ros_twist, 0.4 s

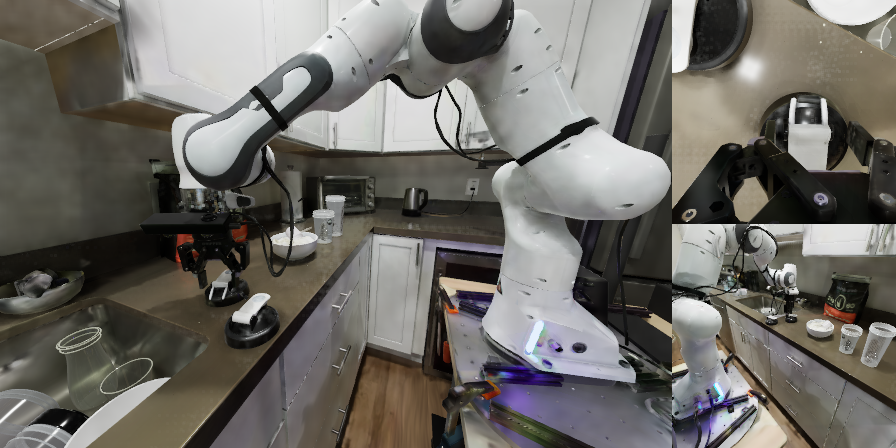R 638 220 41, 0 0 -100, 91 42 -1, 67. Camera 236 522 284, 36 -90 -23, -93 -37 1

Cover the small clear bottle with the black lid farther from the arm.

twist: {linear: {x: -0.001, y: 0.000, z: 0.000}, angular: {x: 0.00, y: 0.00, z: 0.00}}
gripper: {position: 0.007}
